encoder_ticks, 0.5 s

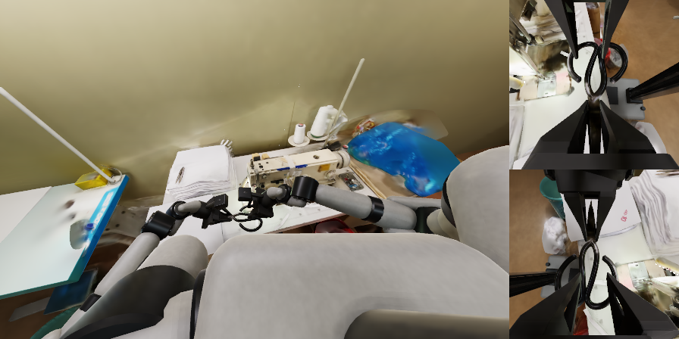R joints -21 41 -64 -133 -3 49 -38, 316 89 154, -5 62 -78, 100 8 0, 40. L joints 51 56 37 -144 10 8 -76, 304 174 130, 6 -73 -69, -100 -7 -1, 18. Torso joints 693. Base. Camera 63 61 669, 68 2 -74, 0 -100 -2
1811,2511,1315,538,2019,2606,1619,40,2628,2688,2469,408,2164,2134,1180,18,693,0,0,2048

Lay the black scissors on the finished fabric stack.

1733,2605,1319,624,2000,2362,1481,40,2635,2646,2526,430,2170,2134,1148,0,693,0,0,2048
